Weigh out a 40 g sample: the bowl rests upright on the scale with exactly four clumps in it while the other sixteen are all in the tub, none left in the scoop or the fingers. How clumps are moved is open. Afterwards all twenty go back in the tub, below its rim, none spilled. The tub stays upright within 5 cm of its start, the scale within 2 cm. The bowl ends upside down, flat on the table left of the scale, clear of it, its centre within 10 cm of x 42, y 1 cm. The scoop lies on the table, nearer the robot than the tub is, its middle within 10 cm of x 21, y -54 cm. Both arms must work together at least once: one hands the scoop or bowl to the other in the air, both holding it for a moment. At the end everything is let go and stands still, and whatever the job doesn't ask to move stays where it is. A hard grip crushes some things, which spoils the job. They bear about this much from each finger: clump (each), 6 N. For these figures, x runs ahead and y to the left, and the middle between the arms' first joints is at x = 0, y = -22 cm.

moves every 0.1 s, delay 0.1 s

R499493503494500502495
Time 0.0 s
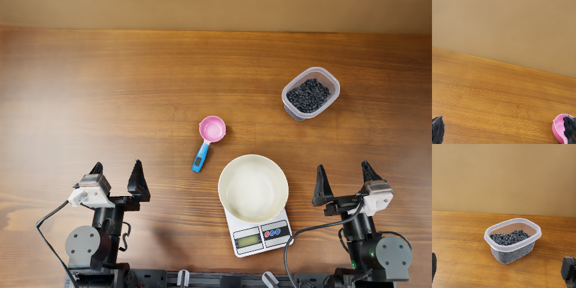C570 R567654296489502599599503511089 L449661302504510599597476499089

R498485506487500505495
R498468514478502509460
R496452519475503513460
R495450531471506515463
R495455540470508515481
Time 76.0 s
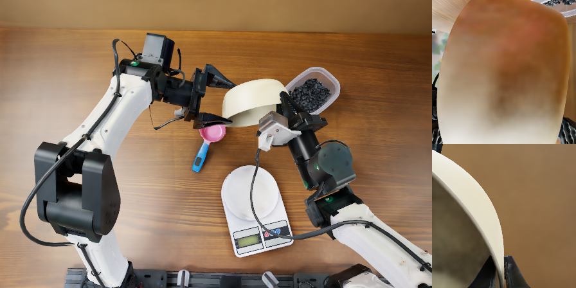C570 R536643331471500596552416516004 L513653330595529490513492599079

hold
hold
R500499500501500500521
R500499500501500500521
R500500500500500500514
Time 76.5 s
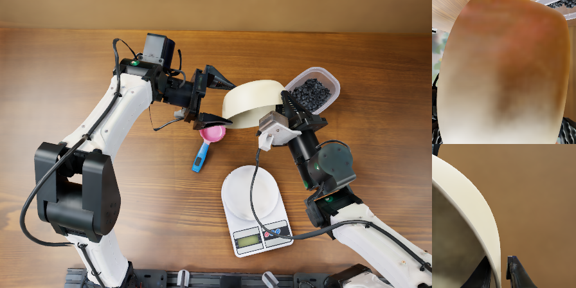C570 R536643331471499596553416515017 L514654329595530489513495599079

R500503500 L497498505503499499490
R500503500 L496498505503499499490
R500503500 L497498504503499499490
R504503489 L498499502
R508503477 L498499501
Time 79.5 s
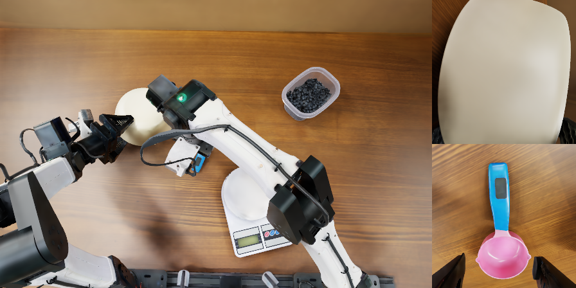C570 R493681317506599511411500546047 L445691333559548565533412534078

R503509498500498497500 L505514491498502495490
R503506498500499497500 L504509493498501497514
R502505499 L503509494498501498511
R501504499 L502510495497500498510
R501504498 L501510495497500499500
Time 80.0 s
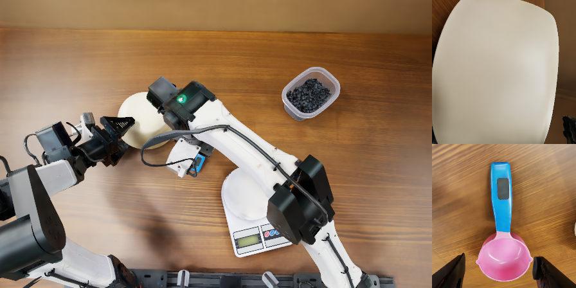C570 R493682317507599512411501545047 L446692332562544565530410532088

R500504498 L497509491
R500504498 L493506488
R500503499 L489499484498500501500
R500502500 L487492483499501503500
R500502500 L487475487498502508500
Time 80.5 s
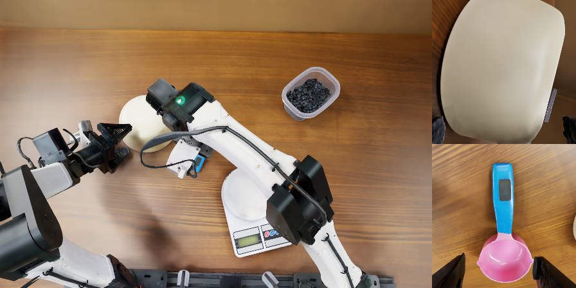C570 R494683317508599512411502545047 L444696327562547562526412540088

L486458493499503513500
L483455504503503516500
L480463508505502516500
L485480506503500512500
L489489505503500510500
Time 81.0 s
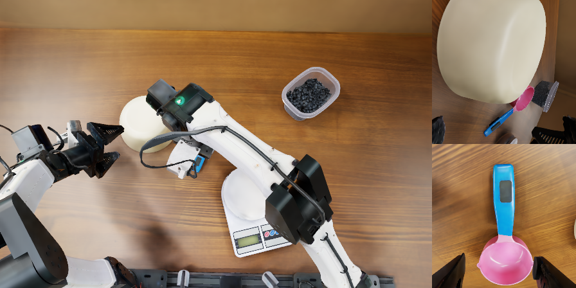C570 R494684317509599511411503545047 L441685322562554557532417545088

L491491505503500508500
L492491505503500507500
L493490505503500506500
L493490505503499506500
L494491505502499505500
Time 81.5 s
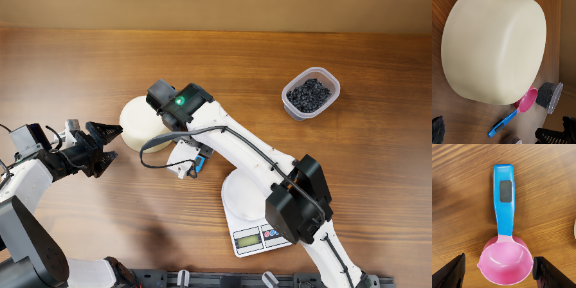C570 R494684317509599511411503545047 L440685322559556557535418544088

L495495504501500503500
L498498502
hold
hold
hold
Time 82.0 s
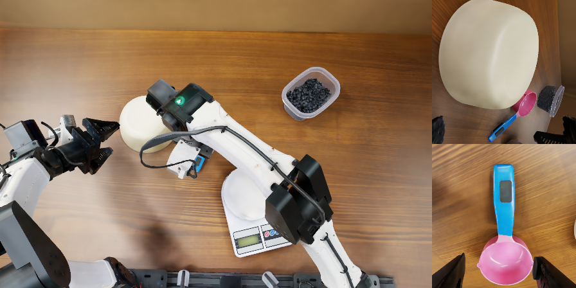C570 R494684317509599511411503545047 L438683323557557559538418543088

hold
R500510502500499500500
R500520504500497500500
R502534504499497499500
R507545502497496497500
R509545501497497497500
R510540499497498497500
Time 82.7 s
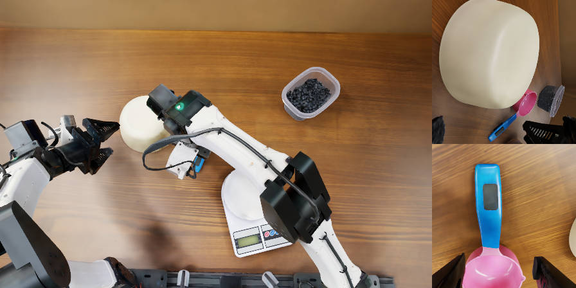C570 R491692319506599514409499541047 L438683323557558559538418543088

R510532499497500497500
R510527500497500498500
R510520500497501498500
R511514499497501498500
R510510500498501498494
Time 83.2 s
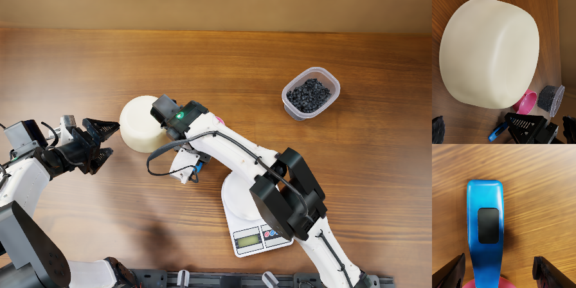C570 R491701319507599513408501539047 L438683323557558559538418543088

R509509500498501499494
R509508501498501499488
R510508500498502499488
R508505501498501499488
R504503500499501499488
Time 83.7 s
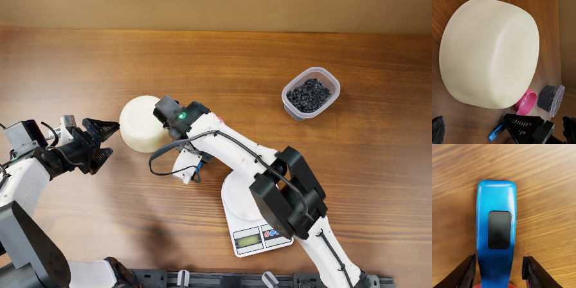C570 R493703319508599512408502540030 L438683323557558559538418543088

R501501500500500500488
R500501499500500500488
R500501499499500500488
R500501499499500500494
R500501499500500500494
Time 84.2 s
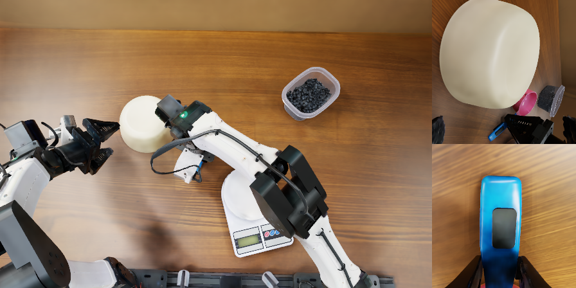C570 R494703320508599512408502540022 L438683323557558558538418543088

R500501499500500500494
R500501499500500500504
R500501499
hold
R500493499
R500486498
R499473497
R496459497
R490450502503500503500
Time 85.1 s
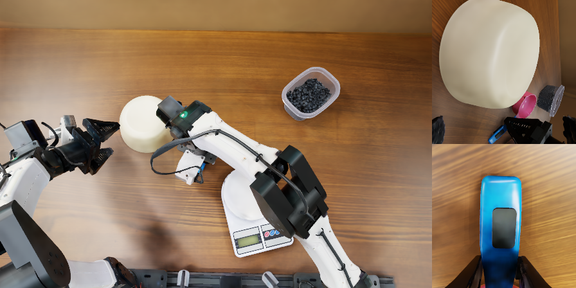C570 R496702317512599508409508540022 L439683323557557558538418543088

R485446507506501506500
R486457508506501507500
R488467506506501506500
R489472505505501506500
R489472505505501506500
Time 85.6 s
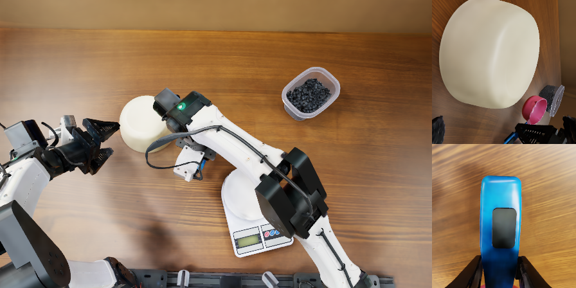C570 R496695317513599507409509540022 L439683323557557558538418543088

R489472505506501506500
R489473505505501506500
R490476504505500505500
R493481502504500504500
R496490500
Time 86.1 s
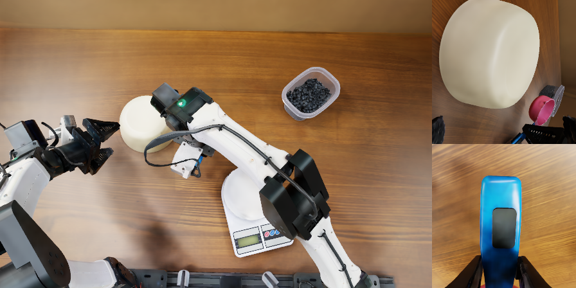C570 R494690319509599511409504541022 L439683323557557558538418543088

R498498499
R500502499
R500503499
R500503500
R500503500
R501503500
R500502500
R501503500
R500503500
R500502500
R503490500499507499500
R505479501499514500500
R527480511500521501500
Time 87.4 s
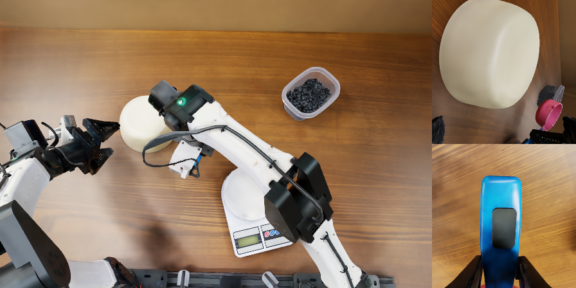C570 R494685318508599512410503543022 L439683323557557558538418543088

R551490520500526501500
R576494520499530500500
R587489521500533501500
R588488511501532501500
R586493502501531501500
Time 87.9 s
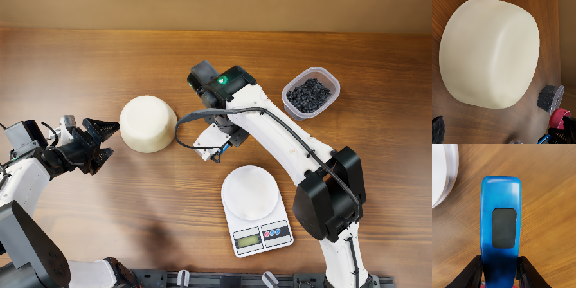C570 R517680323512599507429503571022 L439683323557557558538418543088

R586499491500531500500
R586502485499532500500
R583505476499532500500
R580507470500532500500
R575510460499532500500
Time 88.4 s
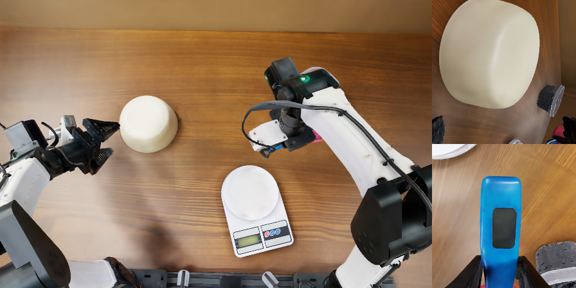C570 R551680317514599503465502594022 L439683323557557558538418543088

R572513454499533500500
R565517446499533500500
R559520442499533500500
R546527447499529500500
R535533455499524500500
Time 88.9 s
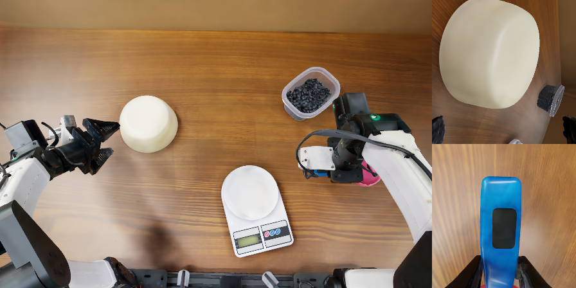C570 R577685297514599498508501600022 L439683323557557558538418543088

R520539469498515500500
R511540479497509500500
R505535487497505500500
R504533487495504500500
R504524486494503500500
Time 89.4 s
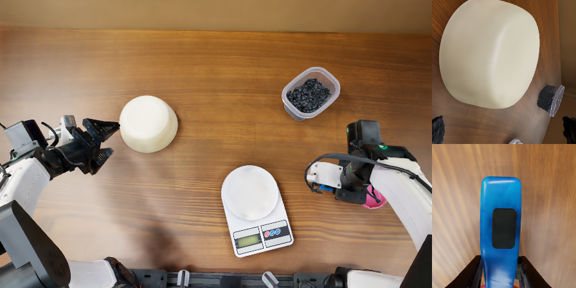C570 R583697291514599499523498597022 L439683323557557558538418543088

R504515486495502500500
R504510488496502500500
R503509489496502500500
R503509489496502501500
R503509489496502501514
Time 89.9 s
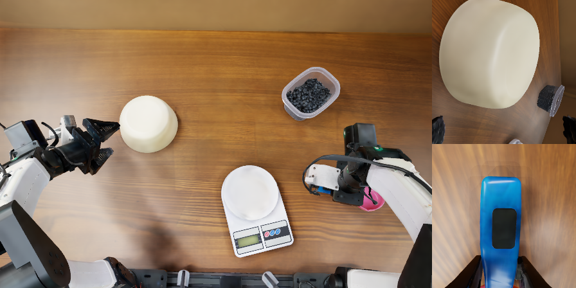C570 R583700290514599497523500597022 L439683323557557558538418543088

R503508491497502500500
R501505495498501500496
R501502497499501500489
R501501499499501500495
hold
